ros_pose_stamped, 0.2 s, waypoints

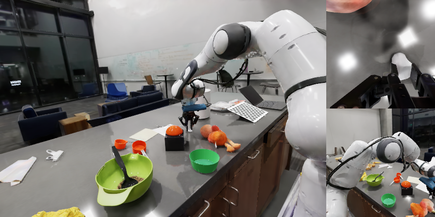R 637 -259 16, -1 -1 -100, 52 85 -1, 24. Camera 10 467 413, 74 -62 -25, -65 -76 -7
pose: {position: {x: 0.6375, y: -0.2594, z: 0.0155}, orientation: {x: -0.272, y: -0.962, z: 0.003, w: 0.002}}
gripper: {position: 0.0244}

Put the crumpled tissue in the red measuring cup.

pose: {position: {x: 0.6471, y: -0.2241, z: 0.0513}, orientation: {x: -0.259, y: -0.966, z: 0.004, w: 0.002}}
gripper: {position: 0.0003}
